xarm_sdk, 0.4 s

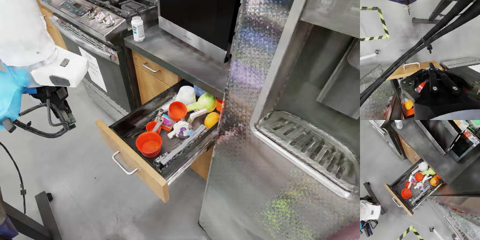R 315 -241 87, -1 12 -99, 1 99 12, 0. Camera 312 -686 483, 43 53 -74, 78 -63 0
arm.set_servo_cartesian([314.8, -241.3, 86.8, 173.3, -0.8, 179.3])
arm.set_gripper_position(0)

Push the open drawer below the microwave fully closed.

arm.set_servo_cartesian([321.0, -279.5, 13.8, 175.7, -0.5, 182.7])
arm.set_gripper_position(3)
